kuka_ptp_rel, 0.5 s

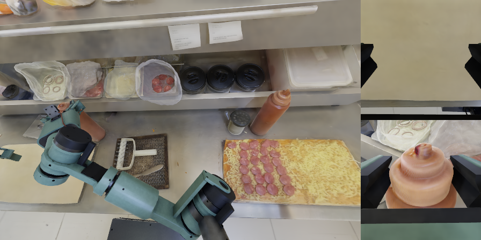R joints 153 -103 -126 -74 6 57 30, 570 201 229, 72 60 -35, 64 -77 0, 52. L joints 49 81 -89 -108 -30 143 -36, 407 457 107, 0 1 -100, 2 -100 -1, 75. Camera 290 -275 624, 52 10 -85, 7 -99 -8

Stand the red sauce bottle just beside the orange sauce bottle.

R: PTP_REL {A1 0.83, A2 0.34, A3 1.08, A4 -3.49, A5 0.84, A6 4.02, A7 -0.78}
R: GRIP(11.7)
